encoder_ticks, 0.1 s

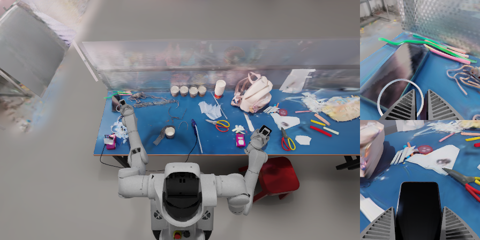R joints -67 -11 35 -128 52 -62 -44, 437 -588 74, 56 -52 -65, -68 -73 0, 75. L joints 25 1 -20 -73 -3 46 17, 719 484 17, 66 40 -64, 52 -85 0, 17. Camera -125 -2 1328, 48 1 -88, 0 -100 -1
1284,1920,2441,596,2639,1338,1542,75,2328,2056,1817,1212,2016,2570,2242,17

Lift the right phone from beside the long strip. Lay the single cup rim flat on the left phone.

1284,1920,2441,596,2639,1338,1542,68,2329,2055,1816,1214,2016,2568,2243,7
